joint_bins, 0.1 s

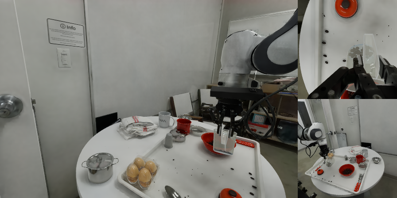R joints -17 18 22 -136 -8 151 91, 497 62 195, -4 5 -100, 98 20 -3, 25. Camera 405 613 437, 62 -75 -25, -76 -65 3

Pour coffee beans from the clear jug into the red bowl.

140 128 121 127 108 127 149 1
